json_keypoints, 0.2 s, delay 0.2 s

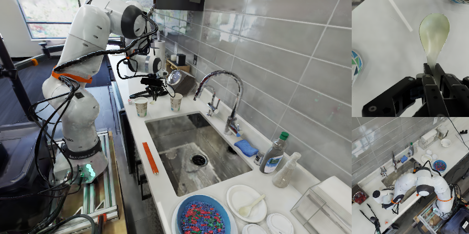R 413 442 71, 0 0 -100, -82 57 0, 11. Camera 129 -602 657, 33 76 -56, 93 -36 5
{"arm": {"points": [412.7, 442.1, 190.6, 425.7, 433.6, 70.6, 400.3, 451.1, 70.6]}}

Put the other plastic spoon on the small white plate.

{"arm": {"points": [415.5, 441.5, 193.5, 423.4, 435.9, 73.5, 406.9, 447.3, 73.6]}}
